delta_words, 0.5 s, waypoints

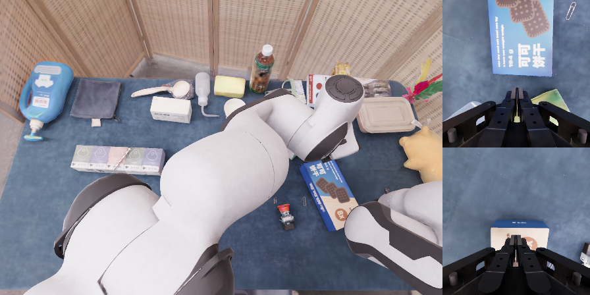R 390 727 78, -2 100 4, -92 0 -38, 1. L 309 726 283, 22 98 1, -93 21 -29, 1. Camera 819, 2 93 36, 100 -2 0

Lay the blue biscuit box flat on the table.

R left 1 near 1 tipaway 0 close 1 L down 5 away 6 tipaway 1 tipleft 1 close 1
